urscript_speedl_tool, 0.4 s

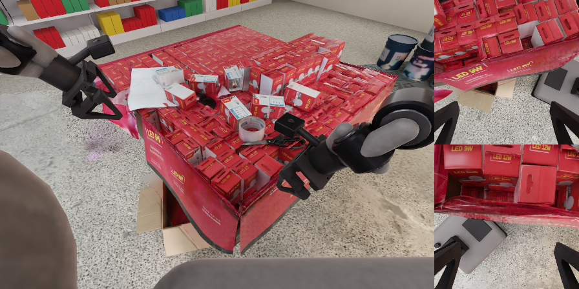R 163 391 279, -29 90 31, 71 -1 71, 89. L -238 287 402, 52 82 25, 43 1 -90, 89. Base. Camera 500, -1 73 69, 100 1 0

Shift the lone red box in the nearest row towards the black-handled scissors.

speedl(in_tool([0.000, 0.000, 0.000, 0.00, 0.00, 0.00]), a=5) # right
rq_move(2) # right
speedl(in_tool([0.000, 0.000, 0.000, 0.00, 0.00, 0.00]), a=5) # left
rq_move(3) # left
set_base([0.049, 0.013, -0.021])
